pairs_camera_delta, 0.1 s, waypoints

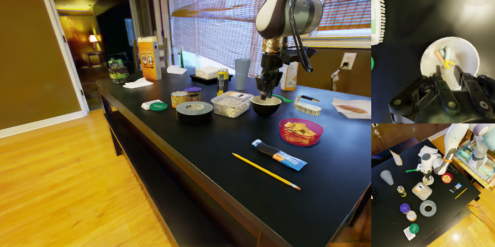R 328 -112 727, 5 89 45, -84 28 -46, 31. Camera 324, -6 -89 -45

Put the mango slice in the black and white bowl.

position x=+43 y=-14 z=-17 rotation rx=-0.3 ry=-0.1 rz=-0.3 grip=+8
